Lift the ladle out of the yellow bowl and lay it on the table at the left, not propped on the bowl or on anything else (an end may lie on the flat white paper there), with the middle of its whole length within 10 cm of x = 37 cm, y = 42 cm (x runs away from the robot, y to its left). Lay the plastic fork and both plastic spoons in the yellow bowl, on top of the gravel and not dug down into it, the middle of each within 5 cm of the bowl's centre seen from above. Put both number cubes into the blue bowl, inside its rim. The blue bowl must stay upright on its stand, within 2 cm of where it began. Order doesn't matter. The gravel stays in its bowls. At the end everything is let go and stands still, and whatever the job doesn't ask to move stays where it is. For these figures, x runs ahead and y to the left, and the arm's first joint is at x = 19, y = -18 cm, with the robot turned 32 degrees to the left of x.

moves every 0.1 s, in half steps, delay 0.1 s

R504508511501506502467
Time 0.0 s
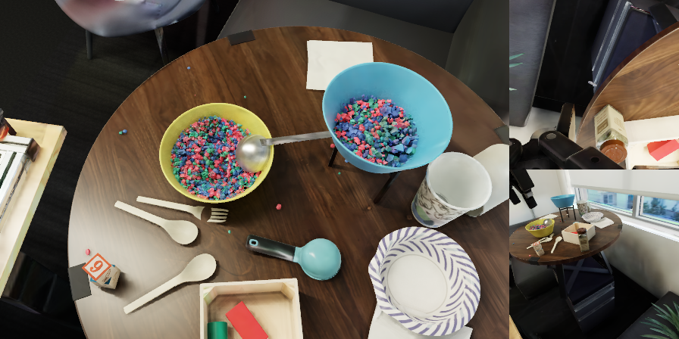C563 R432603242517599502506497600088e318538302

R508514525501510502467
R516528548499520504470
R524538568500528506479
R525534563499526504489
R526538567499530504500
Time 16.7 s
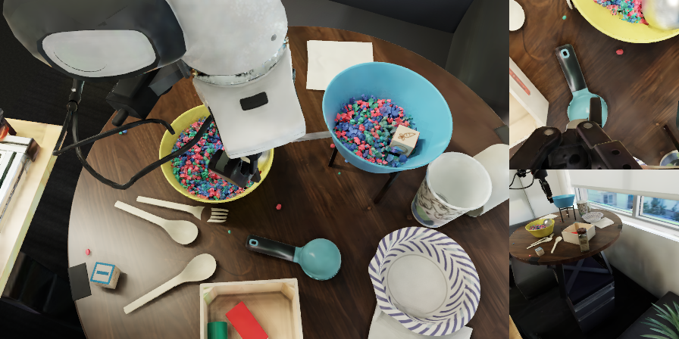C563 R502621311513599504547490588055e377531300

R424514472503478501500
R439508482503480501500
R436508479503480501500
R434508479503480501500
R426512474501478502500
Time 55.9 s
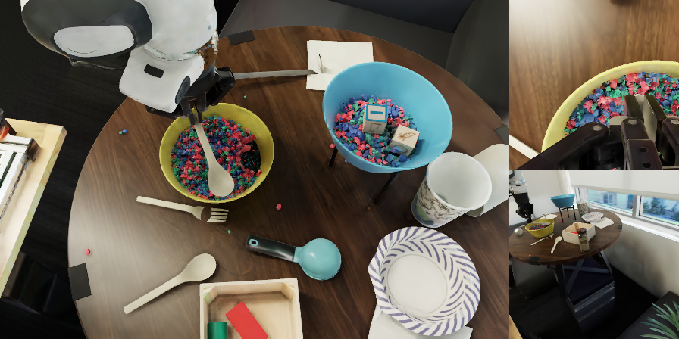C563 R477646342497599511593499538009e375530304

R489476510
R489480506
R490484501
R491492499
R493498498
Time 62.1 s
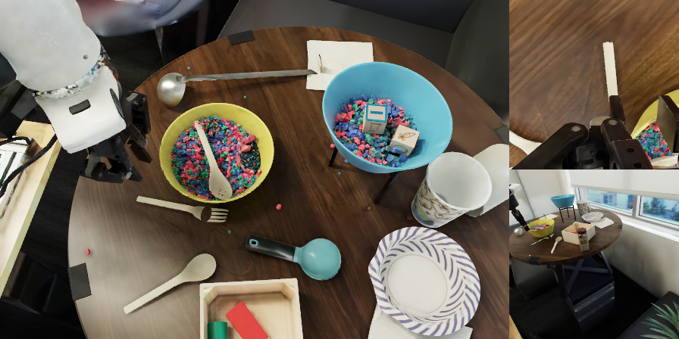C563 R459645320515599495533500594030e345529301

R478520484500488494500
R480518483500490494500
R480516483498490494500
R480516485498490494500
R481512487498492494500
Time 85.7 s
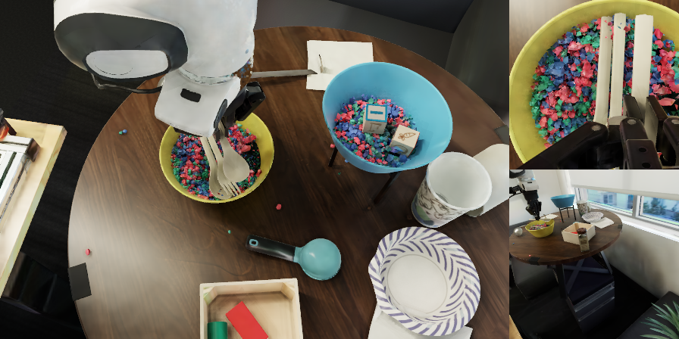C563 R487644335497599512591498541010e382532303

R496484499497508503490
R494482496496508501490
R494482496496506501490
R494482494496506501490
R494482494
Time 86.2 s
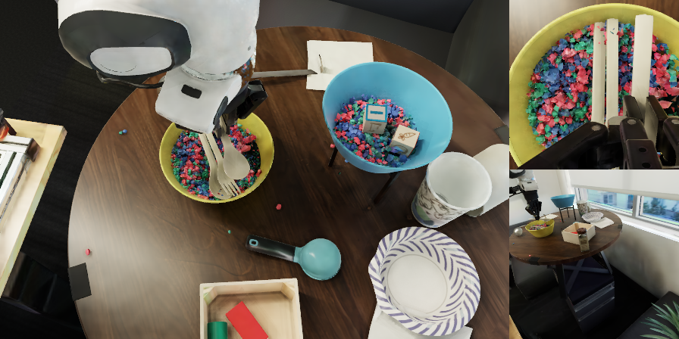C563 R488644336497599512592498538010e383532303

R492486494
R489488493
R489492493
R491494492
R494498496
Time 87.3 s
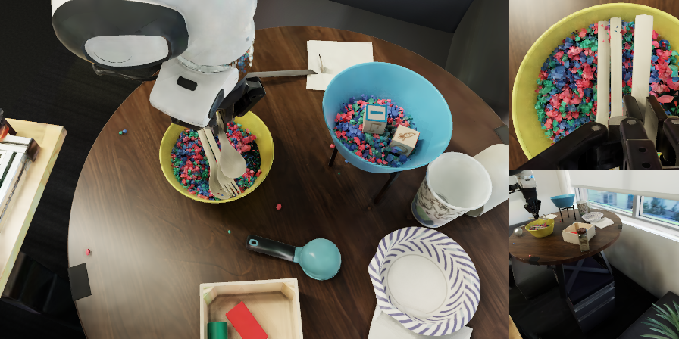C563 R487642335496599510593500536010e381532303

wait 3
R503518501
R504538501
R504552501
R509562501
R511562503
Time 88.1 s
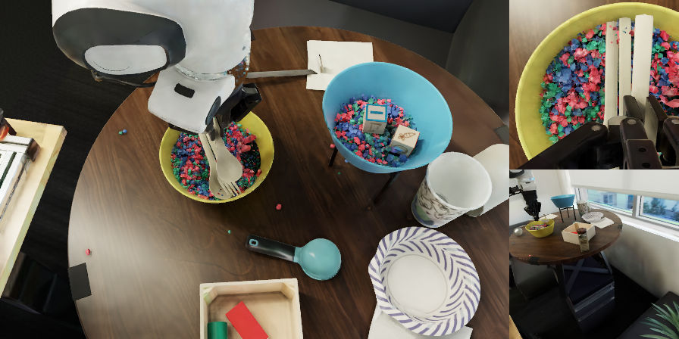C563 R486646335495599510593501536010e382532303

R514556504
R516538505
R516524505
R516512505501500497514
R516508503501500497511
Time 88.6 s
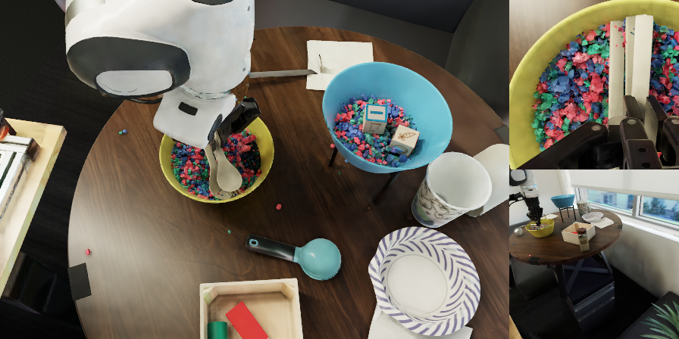C563 R485653335495599510593501536010e385533303

R516506503501500497511
R516506503
R514506504
R511506503
R509504501
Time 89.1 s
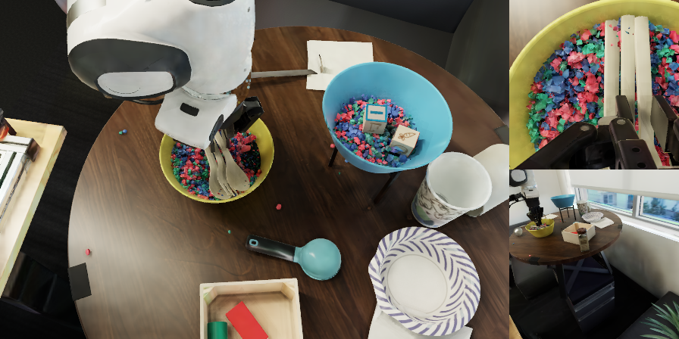C563 R486653335496599510593500536021e386534303

R507502502
R504500501
hold
hold
R497482499
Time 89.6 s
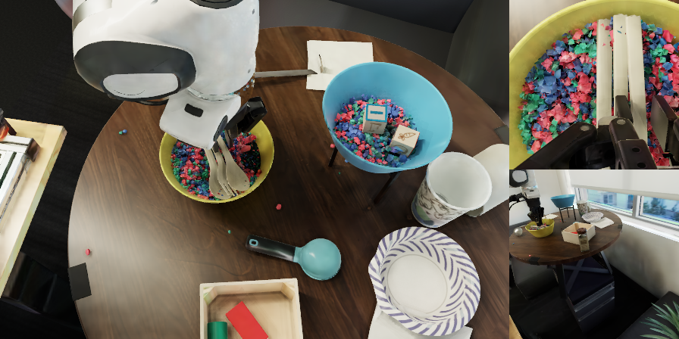C563 R488654335496599511593500536021e386534303

R497462499
R487424494500500500540
R472388486501498502540
R441364469501498502540
R416354456501498502540
R395358448501498502540
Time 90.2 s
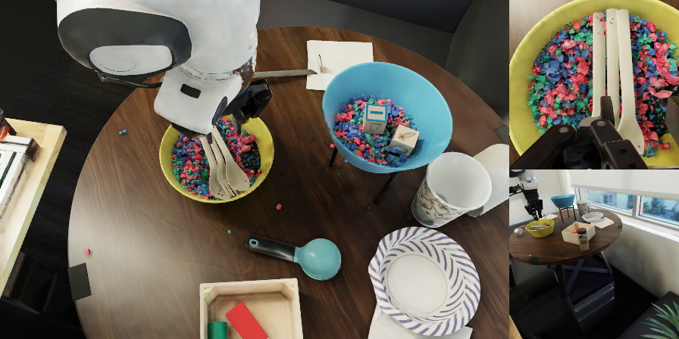C563 R488641333497599510593499536046e381532303

R407400461503498503538
R398412458505498503529
R419448472506498504521
R437472481506498504512
R453490492506498504500
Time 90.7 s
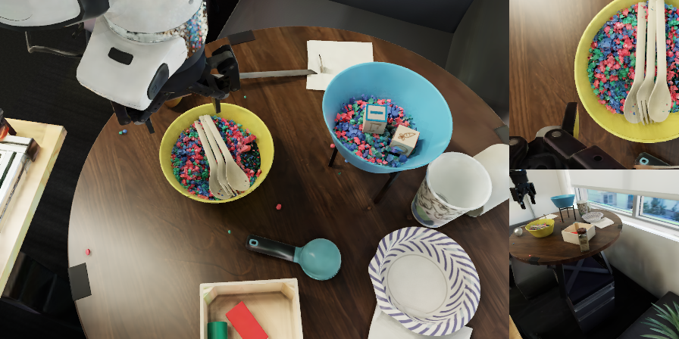C563 R477622326498600509593499536086e364528302

R463500497506498504500
R468502500504498505500
R470500499506496504500
R475496500
R481494500
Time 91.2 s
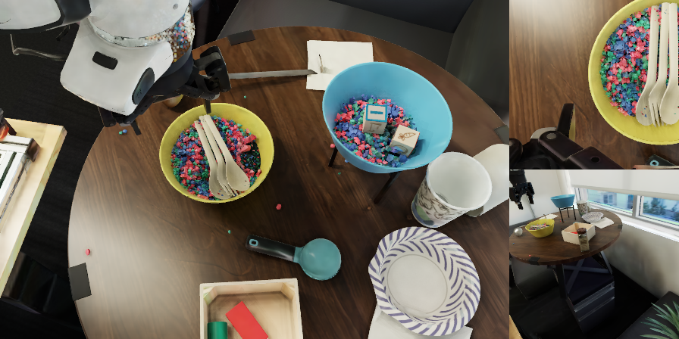C563 R474622325497599510593500536088e361528301

R489494499
R494498502
hold
hold
R504502501
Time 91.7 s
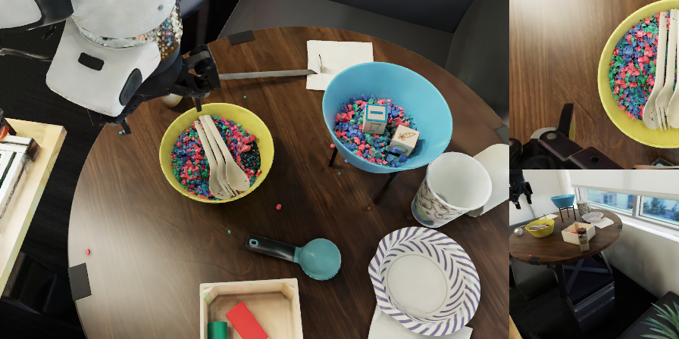C563 R471621325496599511593499537088e358528302

R506502500
R506502500
R506502500
R506502500
R506502500
R506502500
R506500500
R506500500
R506498500
R506498500
R504498501
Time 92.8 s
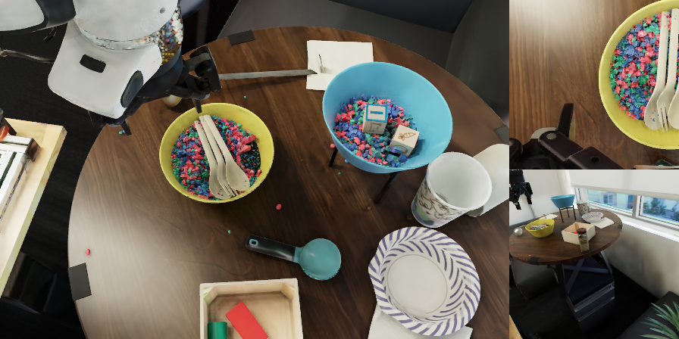C563 R471622325496599511593500537088e358528302

hold
hold
hold
hold
hold
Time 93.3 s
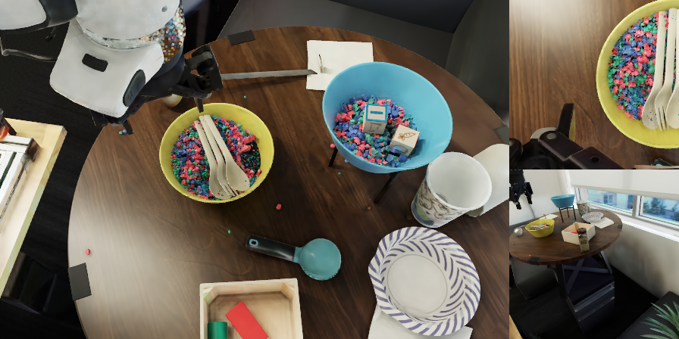C563 R472622325496599511593500537088e359528302

done
